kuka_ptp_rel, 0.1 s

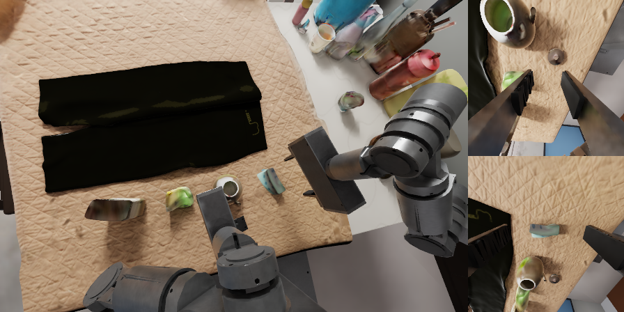R joints 142 -109 -108 -63 -9 124 110, 373 -41 135, 3 -8 -100, -95 -31 0, 96. L joints 53 93 -39 -110 -36 139 -8, 287 194 136, 0 0 -100, -99 -17 0, 35. Camera 356 238 646, 17 -22 -96, -18 -97 19

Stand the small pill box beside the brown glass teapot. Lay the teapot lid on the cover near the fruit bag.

END
